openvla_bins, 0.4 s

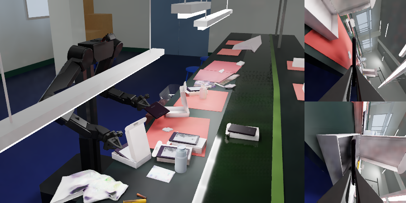R -171 250 1573, 77 45 -45, 22 -85 -48, 8. L -26 33 2051, 76 27 -59, -16 -80 -58, 8. Camera 821, 0 -94 -34

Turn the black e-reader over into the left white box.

130 128 126 126 127 126 4 128 114 124 173 142 91 0
